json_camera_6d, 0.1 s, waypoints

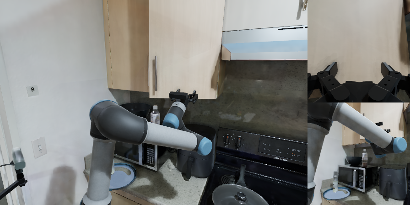R 194 -67 1011, 40 -59 70, 90 11 -43, 85. Camera 806, 0 -97 -23
{"arm": {"position": [0.194, -0.067, 1.011], "rotation": [-0.176, -0.804, -0.569, 0.897, 0.107, -0.428], "gripper": 0.085}}

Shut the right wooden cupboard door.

{"arm": {"position": [0.194, -0.068, 1.031], "rotation": [-0.174, -0.812, -0.558, 0.895, 0.106, -0.433], "gripper": 0.085}}
